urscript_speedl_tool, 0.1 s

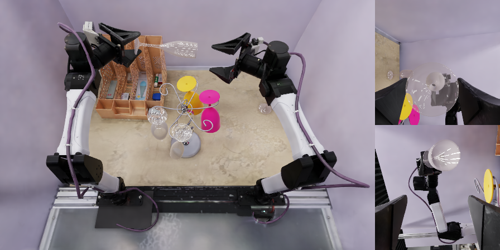R 92 495 531, -82 5 56, 0 100 -8, 88. L -179 480 590, 56 6 83, 18 -98 -6, 69. Camera 951, 0 87 49, 100 0 0

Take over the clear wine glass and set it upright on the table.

speedl(in_tool([-0.012, 0.006, 0.015, 0.00, 0.00, 0.00]), a=5) # right
rq_move(1) # right
speedl(in_tool([-0.002, -0.019, -0.001, 0.01, 0.02, -0.21]), a=5) # left
rq_move(173) # left
